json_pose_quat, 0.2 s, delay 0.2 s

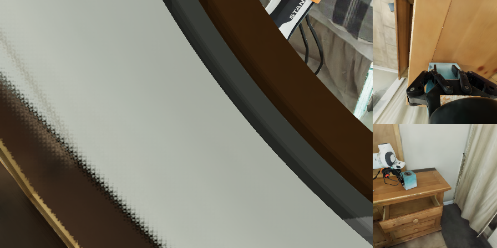R 429 288 53, 20 -1 -98, 7 100 0, 52. Camera 92 817 752, 30 -58 -76, -89 -45 0
{"arm": {"position": [0.429, 0.288, 0.053], "rotation": [0.099, 0.037, 0.994, -0.004], "gripper": 0.052}}

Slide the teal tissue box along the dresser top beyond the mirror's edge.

{"arm": {"position": [0.487, 0.286, 0.050], "rotation": [0.084, 0.070, 0.994, -0.005]}}
